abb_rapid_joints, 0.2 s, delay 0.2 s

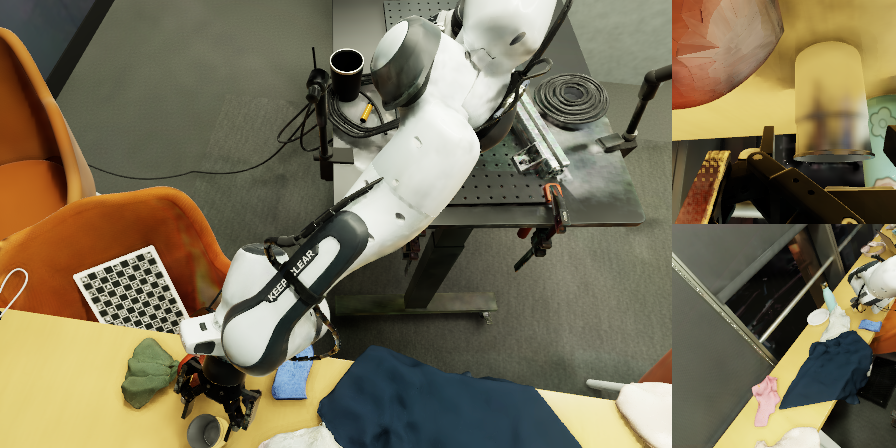R joints -15 96 -37 -46 137 160 -102, 693 -490 72, 71 -32 -63, 40 92 -1, 82. Camera 717 -258 899, -46 -2 -89, -3 100 -1
MoveAbsJ [-14.6,95.6,-37.1,-46.1,137.1,160.4,-102.4], vmax, fine, tool0;
g_MoveTo 81.8;

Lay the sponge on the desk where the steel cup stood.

MoveAbsJ [-13.2,91.4,-36.2,-52.9,139.2,158.3,-106.3], vmax, fine, tool0;
g_MoveTo 82.5;
